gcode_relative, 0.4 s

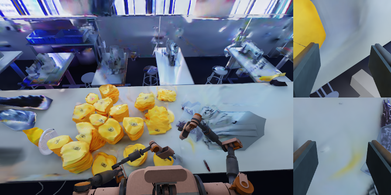R 470 -265 250, 26 3 -97, 81 -55 20, 42. L 320 -183 60, -22 -66 -72, 6 -74 66, 42. Camera -68 76 1349, 67 -3 -74, -4 -100 0

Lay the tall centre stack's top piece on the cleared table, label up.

T1 G91 G1 X0.0 Y0.0 Z0.0 A0.0 B0.0 C0.0 S42.5
T2 G91 G1 X6.5 Y12.1 Z4.7 A0.8 B0.5 C0.4 S41.6
